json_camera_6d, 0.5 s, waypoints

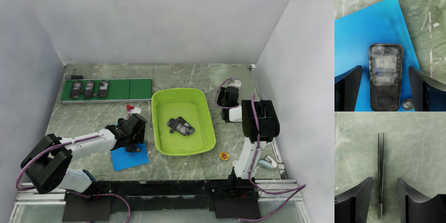R 312 -71 1136, 18 -50 85, 98 20 -9, 35. L -162 111 986, 0 -13 99, 99 10 2, 67. Camera 942, 2 -53 -85
{"right": {"position": [0.312, -0.071, 1.136], "rotation": [0.123, -0.845, -0.520, 0.976, 0.199, -0.093], "gripper": 0.035}, "left": {"position": [-0.162, 0.111, 0.986], "rotation": [0.105, -0.986, -0.132, 0.995, 0.103, 0.016], "gripper": 0.067}}

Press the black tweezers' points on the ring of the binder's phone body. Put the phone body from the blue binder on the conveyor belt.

{"right": {"position": [0.306, -0.064, 1.140], "rotation": [0.117, -0.853, -0.508, 0.978, 0.189, -0.093], "gripper": 0.034}, "left": {"position": [-0.161, 0.112, 0.988], "rotation": [0.123, -0.985, -0.119, 0.992, 0.122, 0.010], "gripper": 0.068}}
